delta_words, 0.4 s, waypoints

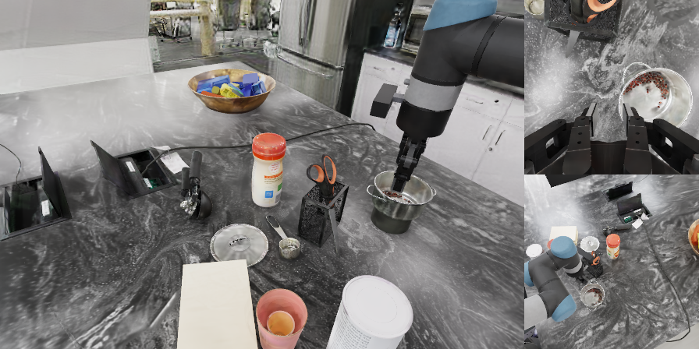R 275 334 477, 2 100 3, 46 -3 89, 30. Camera 504, 2 58 82, 100 -4 0

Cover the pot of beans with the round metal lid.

R left 69 up 96 near 52 tipnear 1 ccw 20 open 1
